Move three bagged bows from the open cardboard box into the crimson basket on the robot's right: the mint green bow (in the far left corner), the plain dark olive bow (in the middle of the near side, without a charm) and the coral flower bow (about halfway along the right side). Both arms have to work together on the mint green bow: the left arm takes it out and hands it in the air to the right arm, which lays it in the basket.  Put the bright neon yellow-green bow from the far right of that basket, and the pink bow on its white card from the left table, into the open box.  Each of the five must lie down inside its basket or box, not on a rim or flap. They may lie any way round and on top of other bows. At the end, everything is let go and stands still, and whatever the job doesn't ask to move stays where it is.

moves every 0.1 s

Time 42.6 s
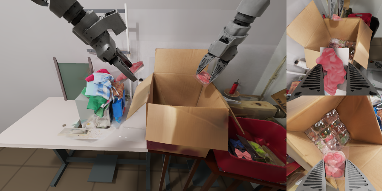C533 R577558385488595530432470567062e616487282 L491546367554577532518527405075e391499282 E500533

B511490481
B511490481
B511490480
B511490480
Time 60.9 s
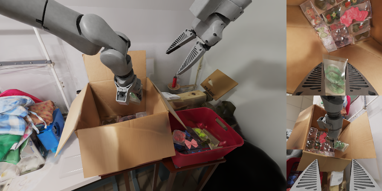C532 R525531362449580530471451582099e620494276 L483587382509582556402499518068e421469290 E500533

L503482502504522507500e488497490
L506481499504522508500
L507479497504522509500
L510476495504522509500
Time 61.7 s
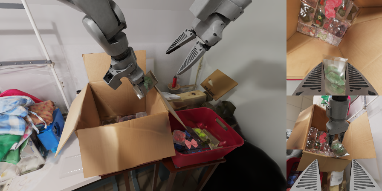C532 R525531362449580530471451582099e620494276 L493569376525583551438474574068e420462280 E500533

L514471485502521511500
L515471485502521511500
L515471485502521511500
L512476489502516509500
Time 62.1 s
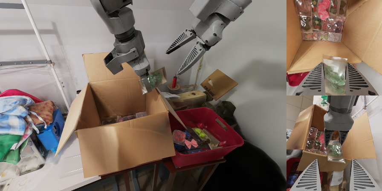C532 R525531362449580530471451582099e620494276 L500558369527586544467465588068e423459277 E500533

L509482492502511507500
L504490498501506504500
L501495502
L499497503
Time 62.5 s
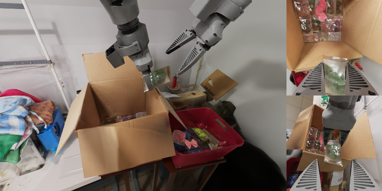C532 R525531362449580530471451582099e620494276 L502555367526587542475464590068e425457275 E500533

L499498503
L499498503
L499498503
L500498502
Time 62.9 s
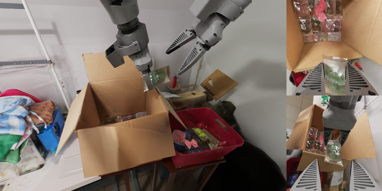C532 R525531362449580530471451582099e620494276 L502555367526587543475463590068e425457275 E500533

hold
hold
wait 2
R495508503
R491515505
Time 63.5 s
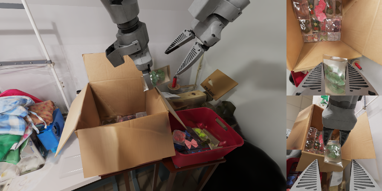C532 R524532363449580531471450582099e620494277 L502555368526587543475463590068e425457275 E500533

R483532509498501500500
R477543512
R480541510
R484533507
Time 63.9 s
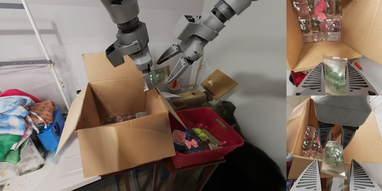C532 R516545368449580531472450582099e617494282 L502555368526587543475463590068e425457275 E500533

R490522505
R494516503
R497509501499500500495
R499505500499500500495
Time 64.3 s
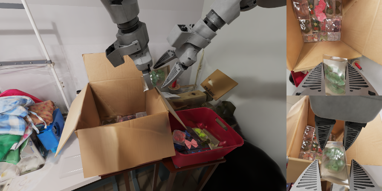C532 R514549369449580530472451583096e616494284 L502555368526587543475463590068e425457275 E500533

R500503500499500500494
R500503500499500500494
R500503500499500500495
R500502499500500500494
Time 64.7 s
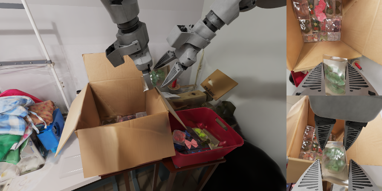C532 R514550369449581530472451583087e616494284 L502555368526587543475463590068e425457275 E500533

R500502500500500500494
R501501501500500500494
R501500501500501500494
R500500501500500500494
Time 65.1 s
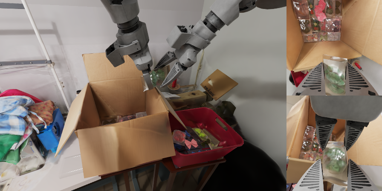C532 R514550368449581530472452583080e616495284 L502555368526586543475463590068e425457275 E500533

R500500501500500500494
R500500501500500500495
R500500501500500500495
R500500501500500500507
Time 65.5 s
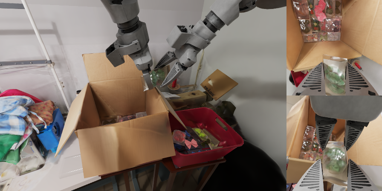C532 R514550369449581530472452583080e616495284 L502554368526586543475463590068e425457275 E500533

hold
hold
hold
L500501500500500500520
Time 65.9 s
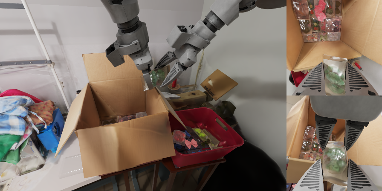C532 R514550369449581530472452583080e616494284 L502554368526586543475463589071e425457275 E500533

L500501500500500500520
L500501500500500500513
hold
hold
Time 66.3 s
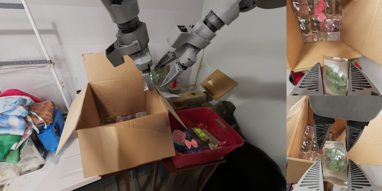C532 R514550369449581530472452583080e617495284 L502555368526586543475463589086e425457275 E500533

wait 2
R512504503498501501500 L499499499
R525508506497502503500 L497497498
R546514511494504505500 L493492495
R559517514492505506500 L490489493
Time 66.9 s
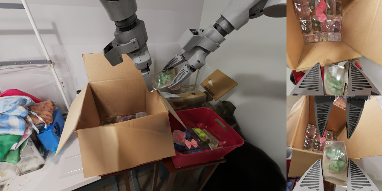C532 R526553372447580527477456586080e620501281 L501553366526587543475463590086e423457273 E500533

R561523514492505506500 L485488494
R559529511493505505500 L481488494500499501500
R554538505494504503500 L474492495500497502500
R550544502494503502500 L470495496500497502500
